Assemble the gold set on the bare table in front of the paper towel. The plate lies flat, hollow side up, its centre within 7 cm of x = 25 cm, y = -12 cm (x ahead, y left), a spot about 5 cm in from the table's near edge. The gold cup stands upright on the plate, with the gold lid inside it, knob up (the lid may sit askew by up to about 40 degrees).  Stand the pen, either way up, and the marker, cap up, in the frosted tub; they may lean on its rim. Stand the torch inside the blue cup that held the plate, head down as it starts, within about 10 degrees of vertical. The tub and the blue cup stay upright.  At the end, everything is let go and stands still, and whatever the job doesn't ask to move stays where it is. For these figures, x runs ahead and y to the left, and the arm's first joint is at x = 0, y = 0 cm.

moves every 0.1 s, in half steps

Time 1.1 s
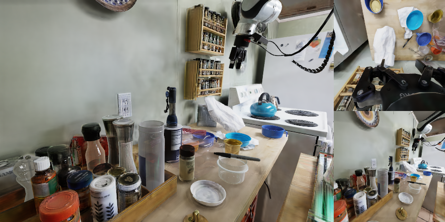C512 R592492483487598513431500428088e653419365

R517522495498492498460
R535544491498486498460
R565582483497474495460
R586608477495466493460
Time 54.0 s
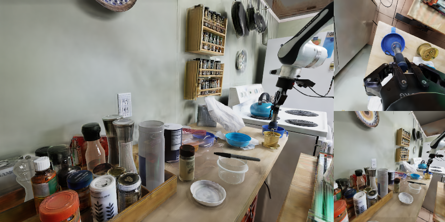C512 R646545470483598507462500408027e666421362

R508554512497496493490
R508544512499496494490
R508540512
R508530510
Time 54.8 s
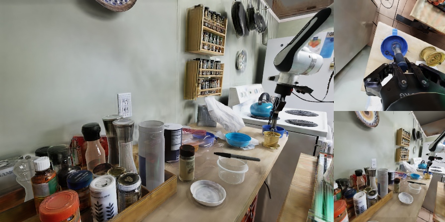C512 R646554471485599507463501407027e662420370

R505504507
R503502507498500498532
R503500505498500500532
R504500503498500500532
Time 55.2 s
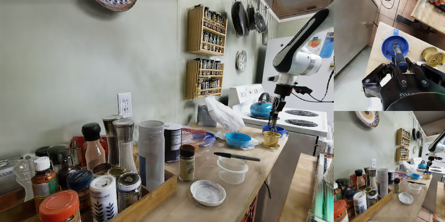C512 R647554472486599507463501407041e661420371

R502500500498500500524
R500500498498500500514
R499500496498500500505
R499500496
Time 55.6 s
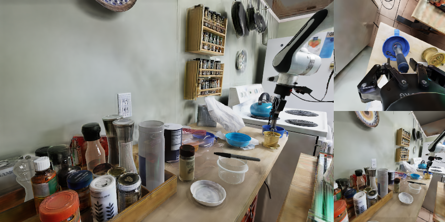C512 R647554472486599507463501407060e661420372

R499500496
R499500496
R499500496
R499500496
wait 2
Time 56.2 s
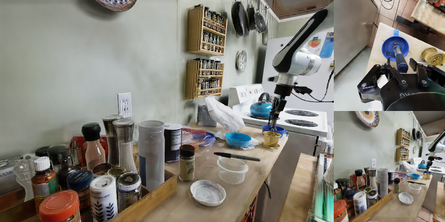C512 R647554471486599506463501407060e661420372

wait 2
R500470500
R500442498
R502402500
R504370499
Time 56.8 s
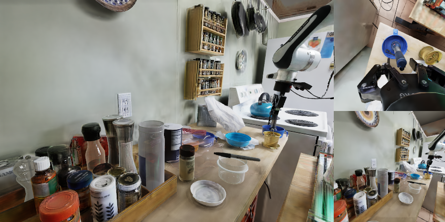C512 R647548472487599504464499407060e662421368

R486366479504502499500
R466376456503502496500
R432424423500502488500
R408470400500500482500
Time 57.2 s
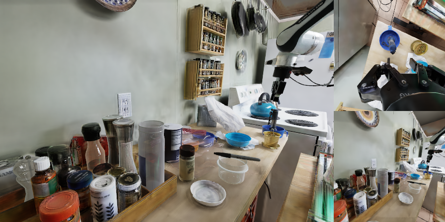C512 R640531467489599502464498407060e667422355

R393506382499500477476
R389528375497500475476
R393532376497500475479
R394530380497500475489
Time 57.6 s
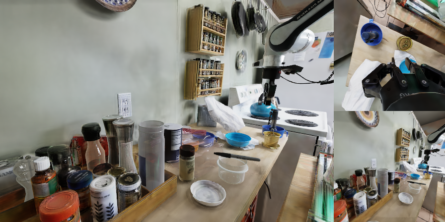C512 R621534449501600498465498406036e667423348

R393526382499500475500
R391524384499500477500
R387524383496502479500
R387526385496502479500
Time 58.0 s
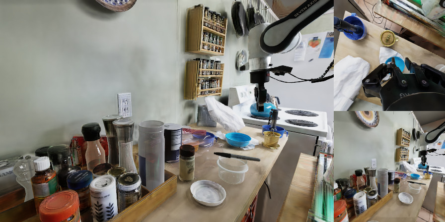C512 R603538431513599496467501406035e665423349

R386528389494502478500
R386532391493502476500
R380532396491502476500
R376530399491502474500
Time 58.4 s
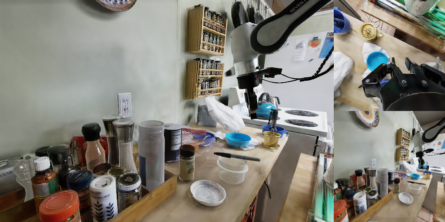C512 R586541413524597494469501405035e657421354

R371532400491502474500
R369532400489504473500
R367534399489504473500
R367534399489504473500
